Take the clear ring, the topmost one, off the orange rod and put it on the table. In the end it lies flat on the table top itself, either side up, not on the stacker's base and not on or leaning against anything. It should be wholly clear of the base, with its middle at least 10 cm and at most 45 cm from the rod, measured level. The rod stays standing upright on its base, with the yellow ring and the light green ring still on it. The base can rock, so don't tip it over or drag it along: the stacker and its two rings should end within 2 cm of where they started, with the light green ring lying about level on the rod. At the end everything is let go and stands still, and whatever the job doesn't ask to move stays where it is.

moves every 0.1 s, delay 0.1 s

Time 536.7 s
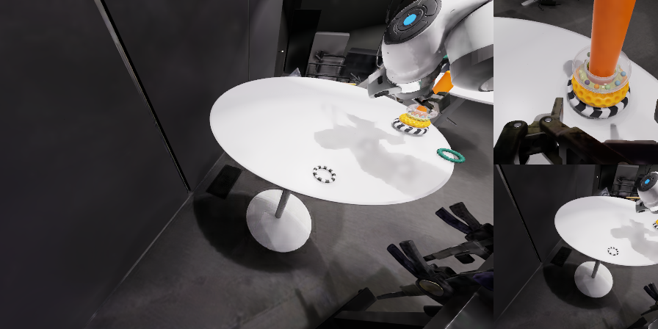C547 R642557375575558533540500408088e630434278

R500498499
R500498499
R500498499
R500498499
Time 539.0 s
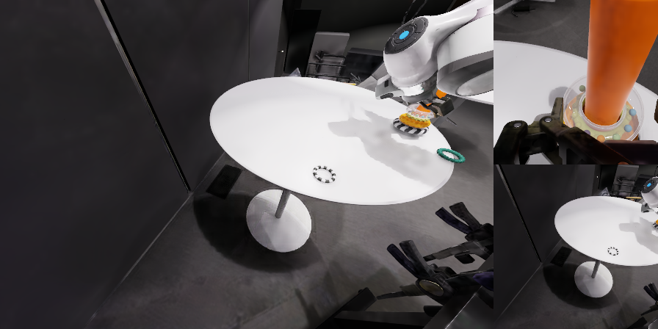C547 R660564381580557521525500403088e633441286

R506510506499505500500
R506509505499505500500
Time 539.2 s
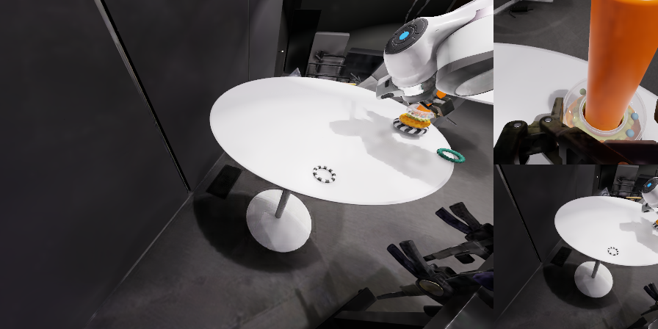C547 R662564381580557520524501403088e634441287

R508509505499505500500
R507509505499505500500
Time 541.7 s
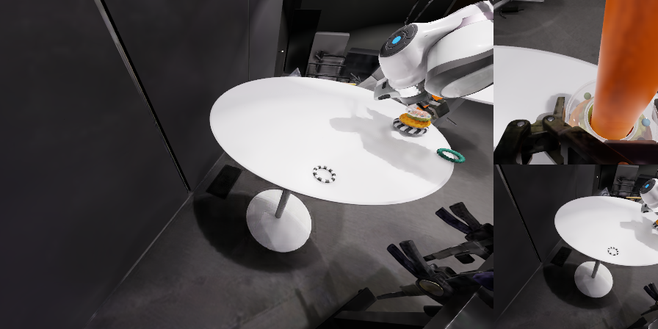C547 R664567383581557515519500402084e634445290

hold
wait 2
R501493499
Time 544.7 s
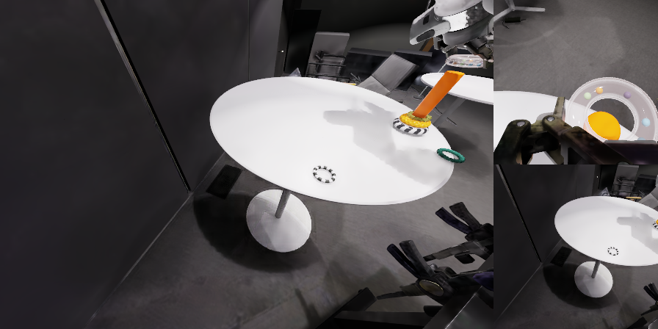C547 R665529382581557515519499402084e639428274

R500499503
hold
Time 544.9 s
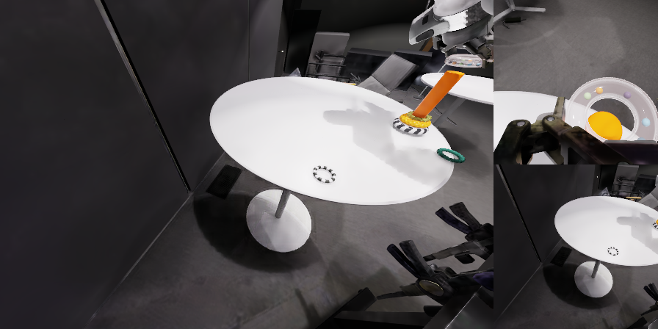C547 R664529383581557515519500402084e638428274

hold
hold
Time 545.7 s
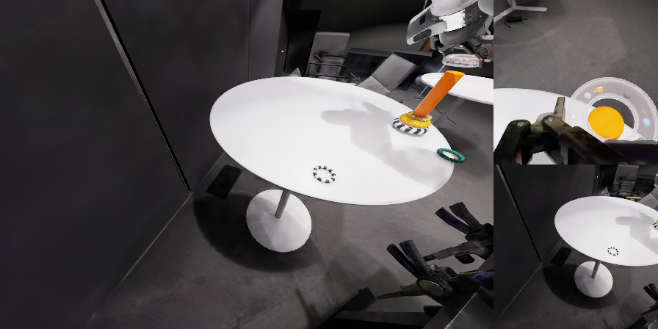C547 R661529383580557516520499402084e638428274

R452505487
R454510487
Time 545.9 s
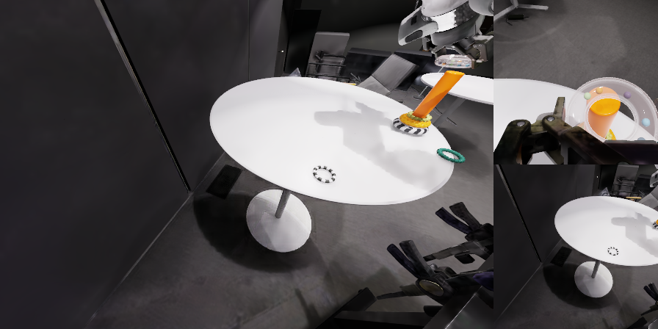C547 R654529381580557516521499402084e636428274

R457515487502503500490
R461518488502503500490
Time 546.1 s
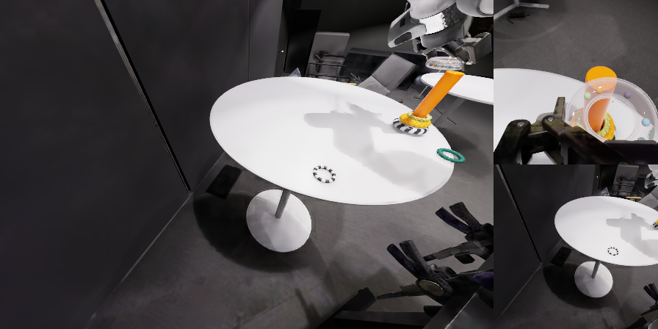C547 R647530380580557517521499402084e633429274

R465526490502503500490
R469532491501503500490
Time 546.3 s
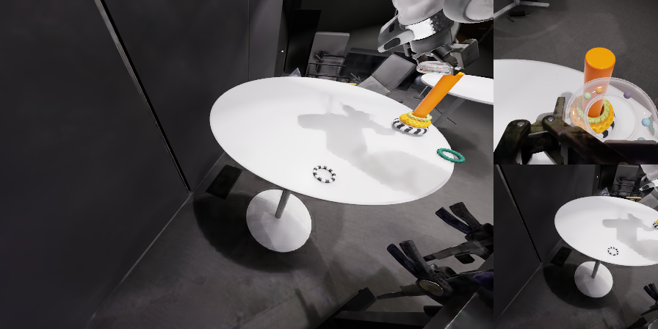C547 R641533378580557517521499402084e631431275

R473535492501503500490
R479540494501503500490
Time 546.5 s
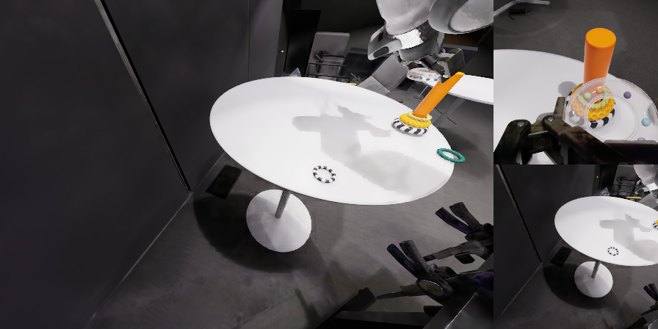C547 R636538377580558517521499402084e629433276

R484543495502503500490
R487543496502503500490
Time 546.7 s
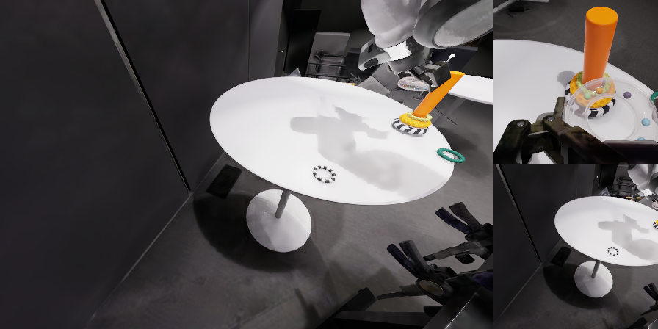C547 R633544376580557516521498402084e627436279

R489546498502502500490
R490548500502502501490
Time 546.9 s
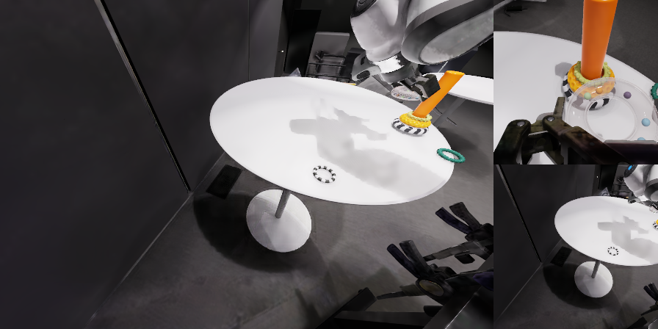C547 R632550375581557515520498402084e625439281

R491547502503501502490
R493547503503501502490
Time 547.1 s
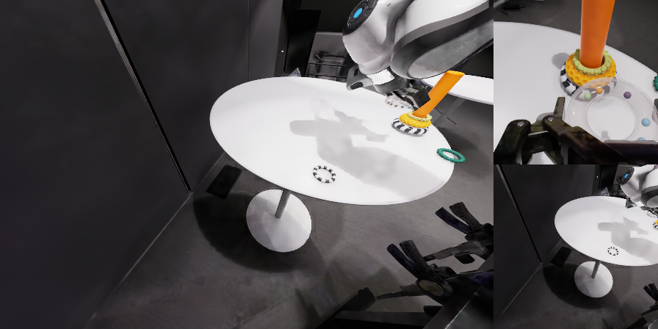C547 R631557374581557514519497402084e623442284

R494544504503500501490
R495539505503500501490
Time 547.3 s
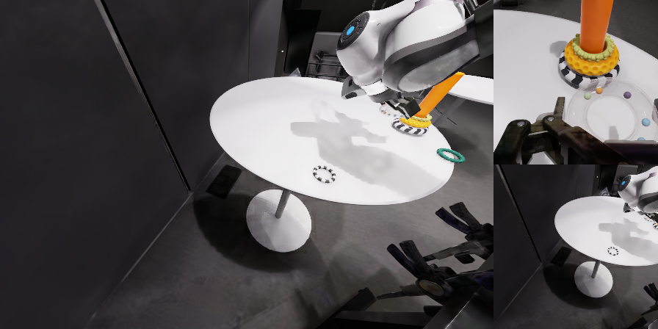C547 R631564374581557514519497402084e622446286

R496533506504500501490
R497521507504500501490
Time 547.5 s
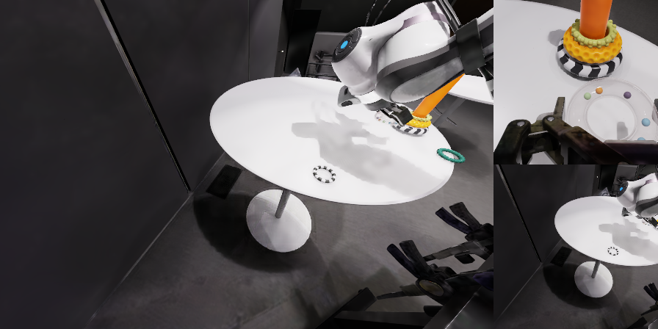C547 R630570373581557513518497402084e621449288

R497517507504499500490
R498514507504499500490
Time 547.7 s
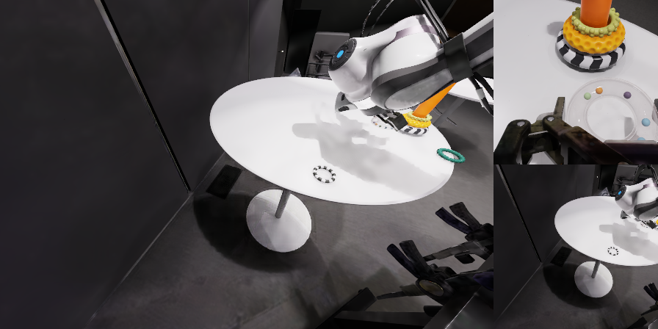C547 R630573373581557513518497402084e620452289

R498514506504499501490
R498513505504499501490
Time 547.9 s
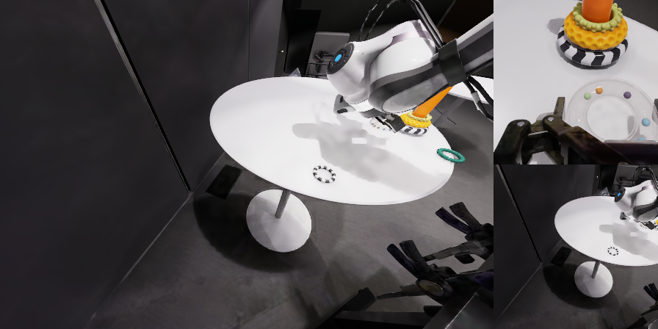C547 R630575374581557513518497402084e620453290

R499512505504499501490
R499509506504499500490
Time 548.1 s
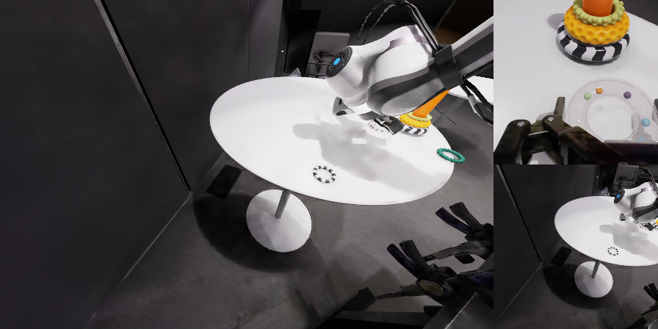C547 R630577373581558513518497402084e620454291

R499508506503499500490
R499509506503499500490
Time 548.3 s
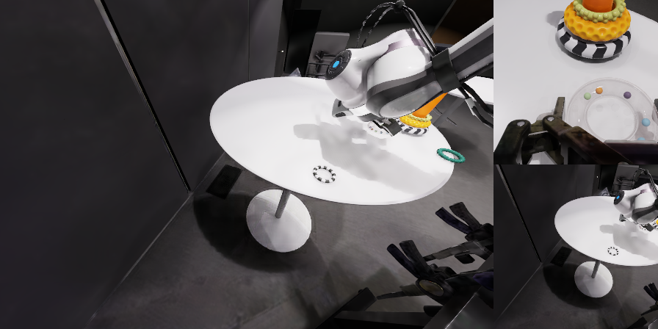C547 R630578374581557513518497402084e620455291

R499509505503499500490
R499507505504499500490
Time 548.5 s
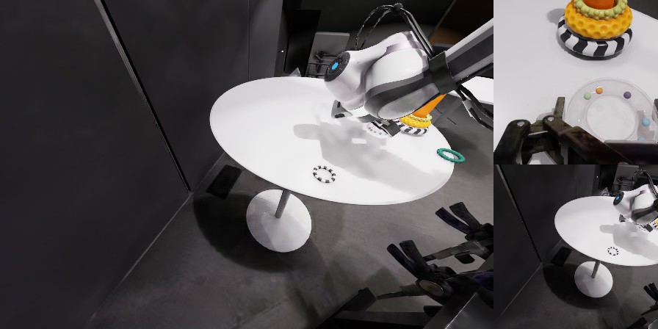C547 R630579374581557513518497402084e619456291

R499505505504499501490
R499503505504499501490
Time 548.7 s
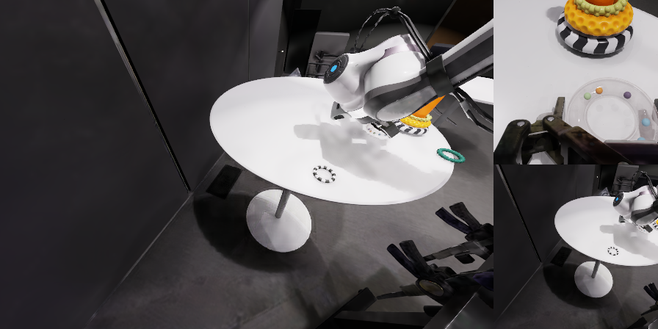C547 R630580374581557513518497402084e619456292

R499501505504499501490
R499501505504499500490
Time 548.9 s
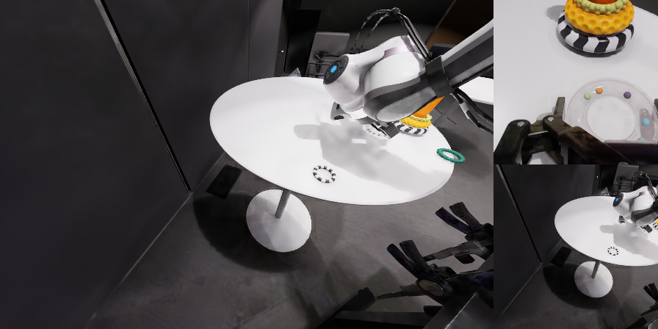C547 R630581374581557513518497402084e619457292

R499501504504499500490
R499501503
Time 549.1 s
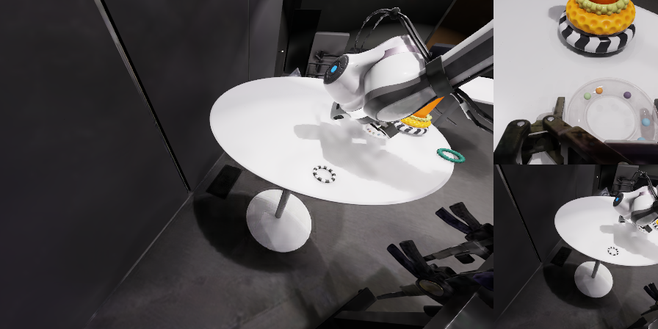C547 R630581374581557514518498402084e619457292

hold
hold
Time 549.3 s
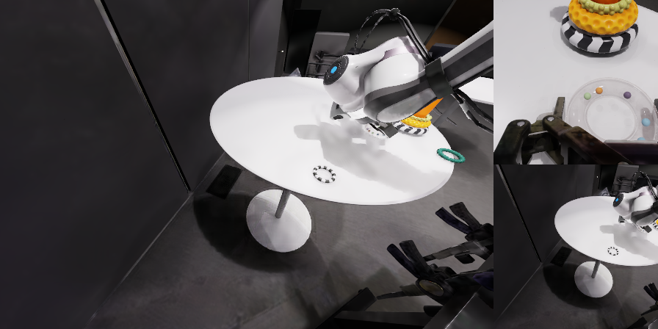C547 R630581375581557515519500402084e619457292

hold
hold
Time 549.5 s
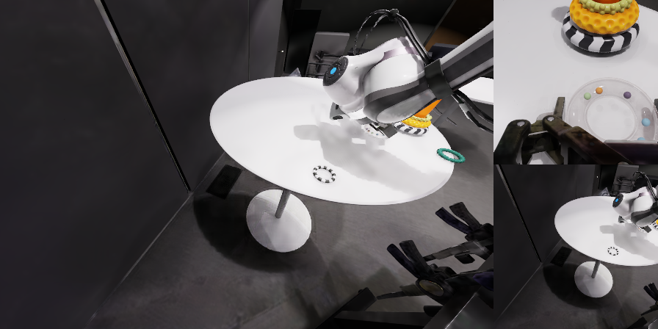C547 R629581375581557516519500402084e618457292

R501500499
R501500498
R501500498
R501500498
R501500498
R501500498499500501514
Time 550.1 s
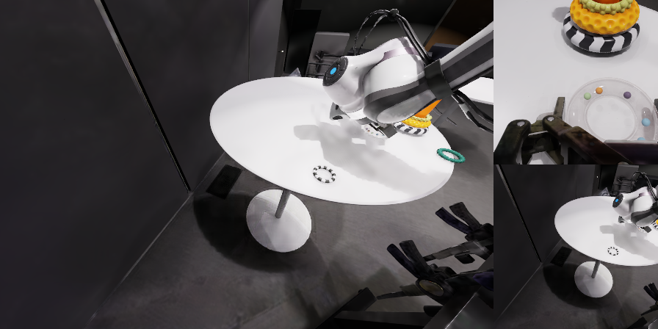C547 R629581375581557516519501402084e618457291

R501500498
R501500498
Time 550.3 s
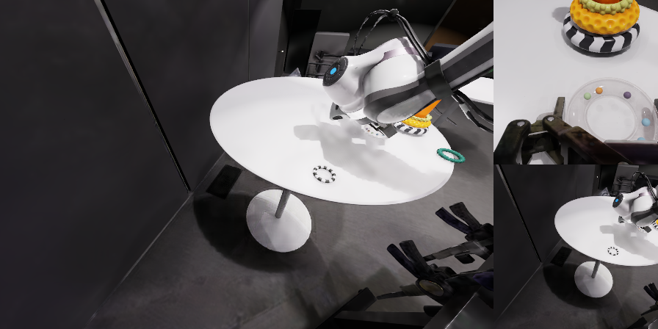C547 R629581375581557516519501402086e618457291

hold
R500498500
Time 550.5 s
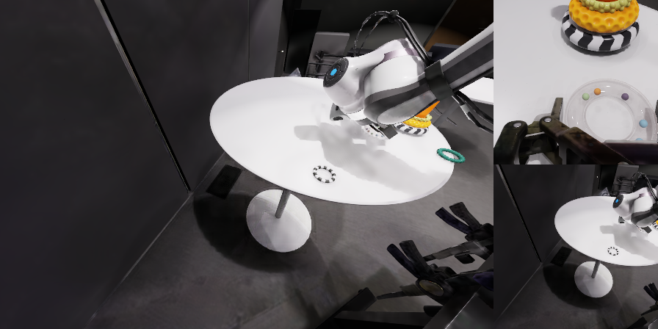C547 R630581375581557516519500402088e618457292

R500497501
R500497501
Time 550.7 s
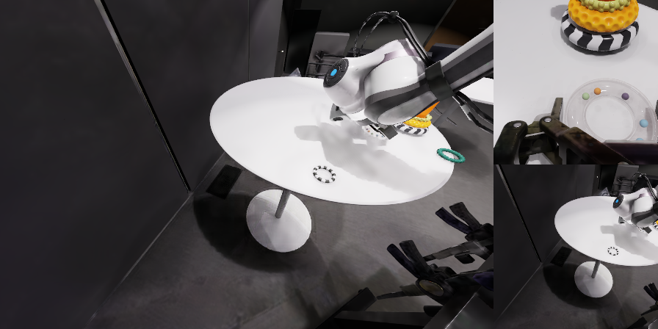C547 R630582375581557516519500402088e618457291

R500497501
R500498500
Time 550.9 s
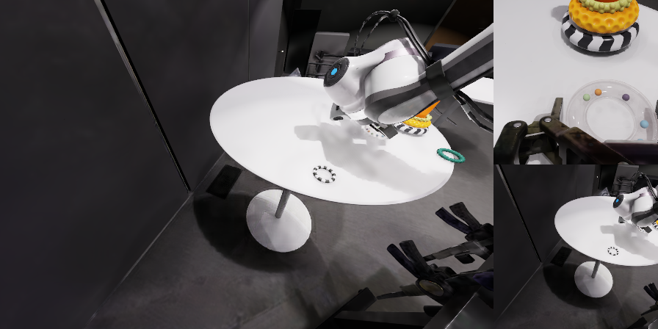C547 R630581375581557516519500402088e618457291

hold
R496498498
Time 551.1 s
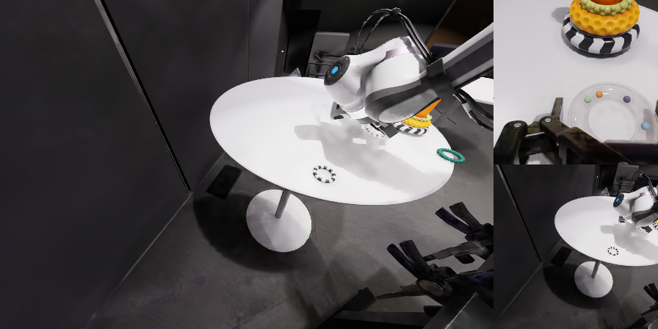C547 R630581375580557516519501402088e619456291

R494497497499499500500
R489493496499497500500
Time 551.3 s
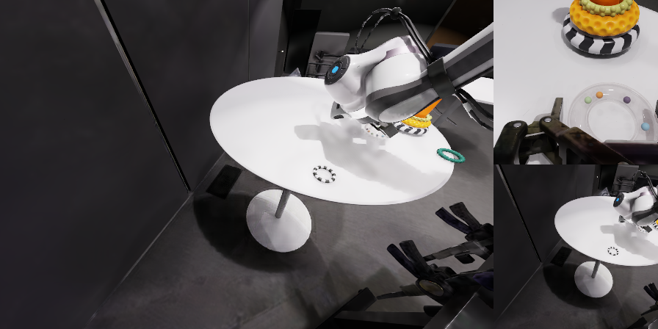C547 R630580375580557516519501402088e619456291

R486490495499496500500
R478481494499494499500
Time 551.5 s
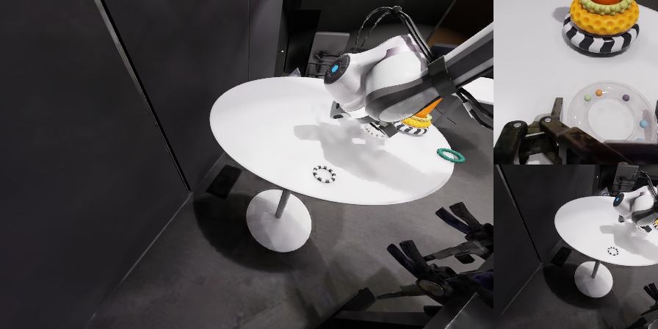C547 R629580375580558517520501402088e619456291

R473473493499491499500
R470466491500489498500
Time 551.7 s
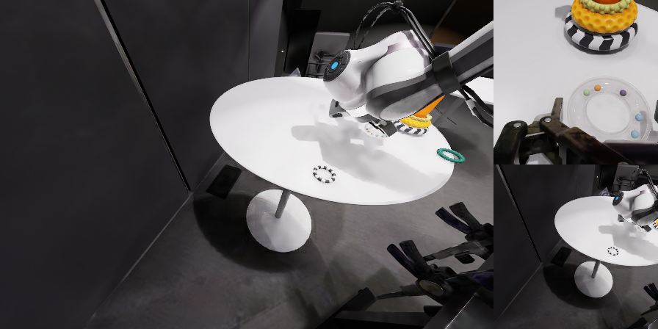C547 R626578374579559518522501402088e618454290

R470462490500489498500
R480471491500492498500
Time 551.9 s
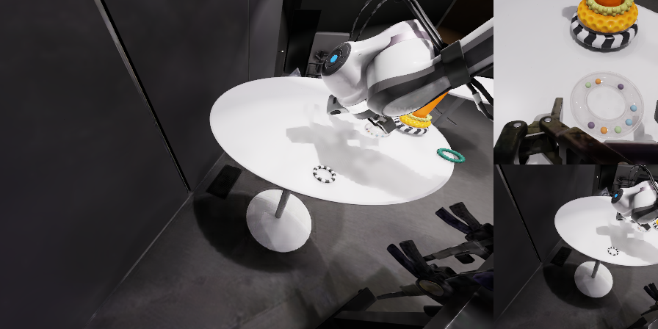C547 R621574374578559522527501404088e618451287

R491481494500495497500
R499490496499497497500
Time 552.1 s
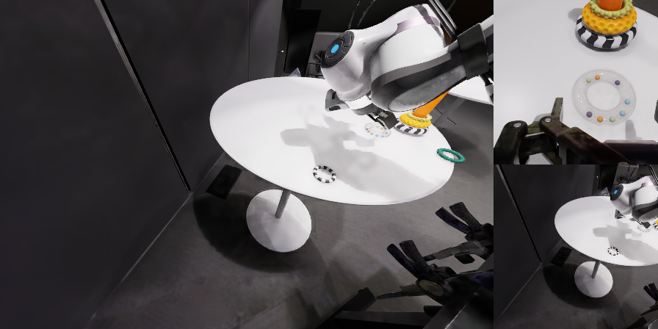C547 R617569372576559525530501405088e617448285

R503496499499498497500
R503498500499498497500
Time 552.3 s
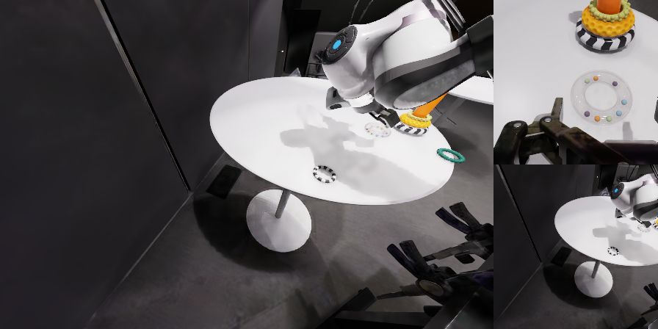C547 R616568372576559526531501405088e618446284

R502497501500498497500
R501497501
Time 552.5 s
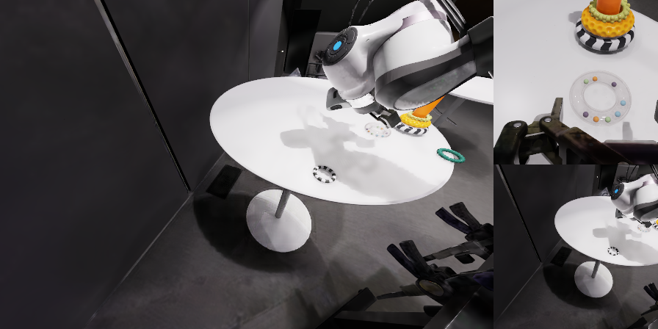C547 R617568372577559526532500405088e618446284

R500497500
R500498500
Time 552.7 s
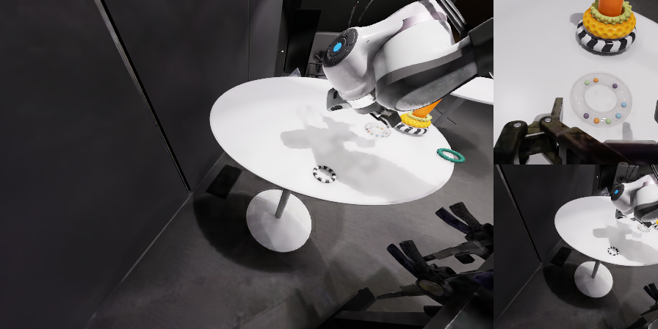C547 R617568372577558527533500405088e618446284

R500498499
hold
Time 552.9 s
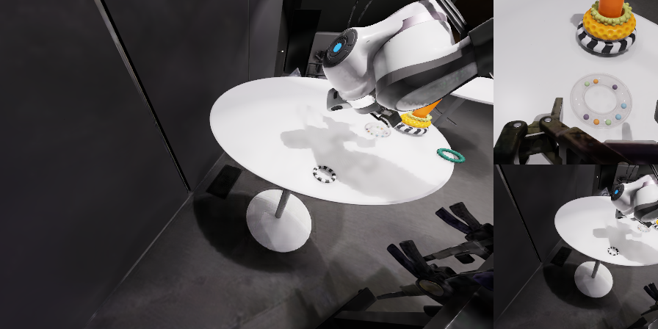C547 R617568372577558527533500406088e618446284

hold
hold
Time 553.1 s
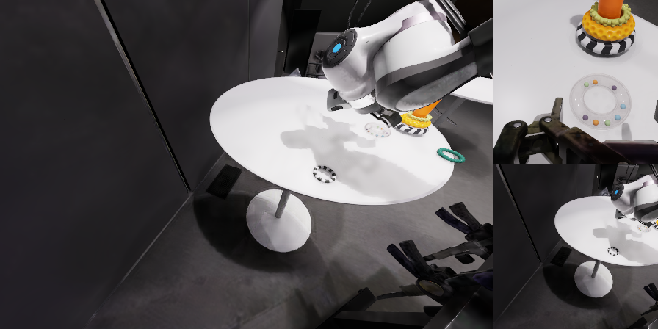C547 R617568372577557527533500406088e617446284

hold
hold
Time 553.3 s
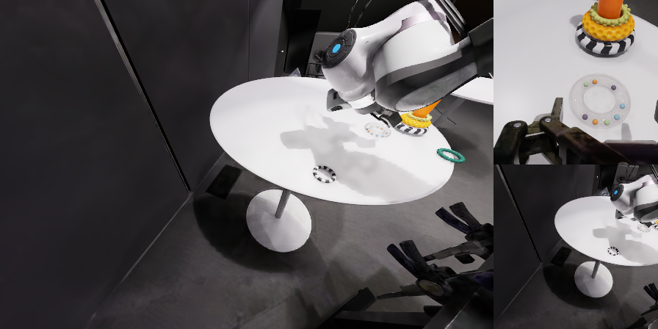C547 R617568372577557527533500406088e617446284

hold
hold
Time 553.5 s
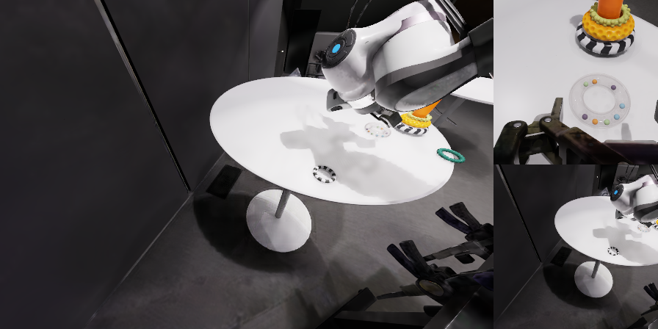C547 R617568372577557527533500406088e617446284

hold
hold
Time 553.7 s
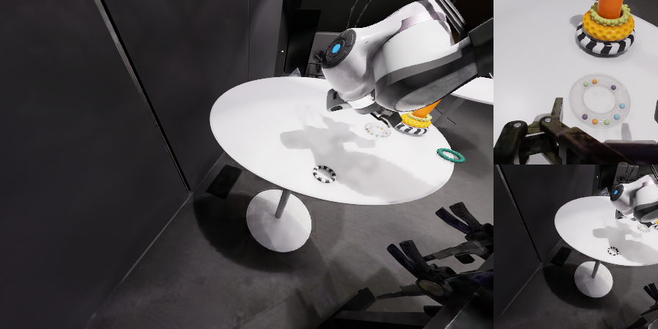C547 R617568372577557527533500406088e617446284

hold
hold
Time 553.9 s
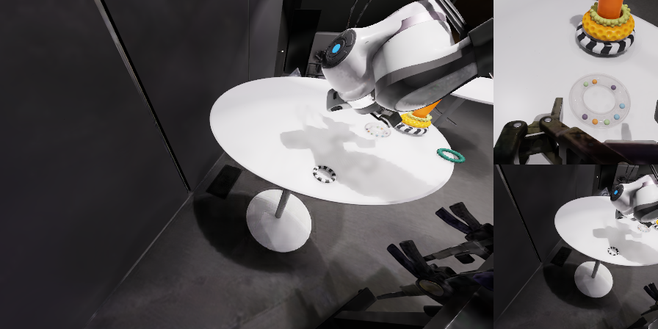C547 R617568372577557527533500406088e617446284

hold
hold
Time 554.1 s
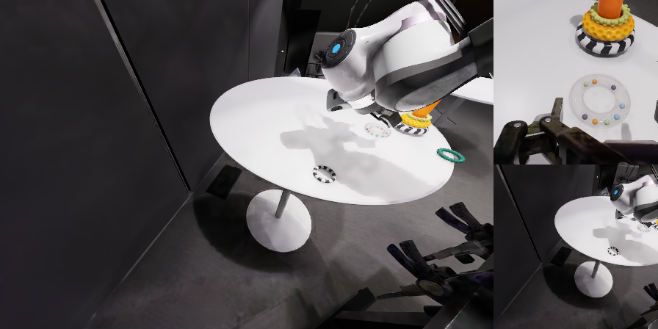C547 R617568372577557527533500406088e617446284

hold
hold
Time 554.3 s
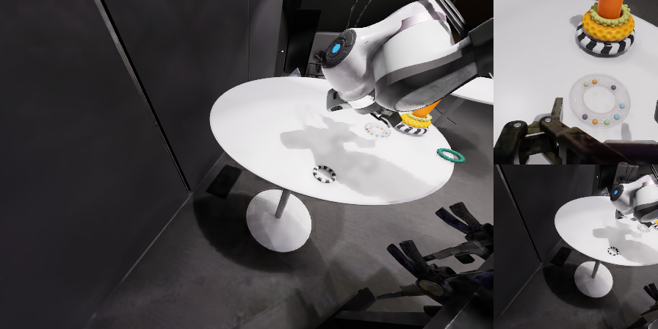C547 R617568372577557527533500406088e617446284

hold
hold
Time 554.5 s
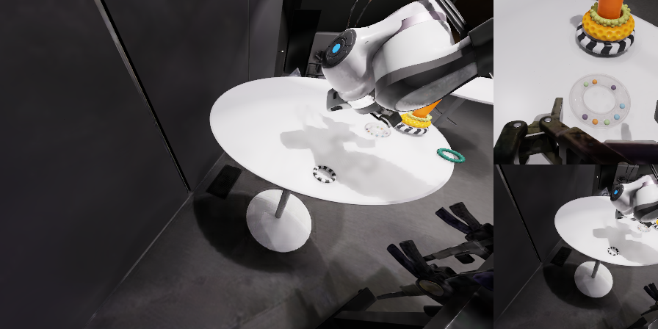C547 R617568372577557527533500406088e617446284

done
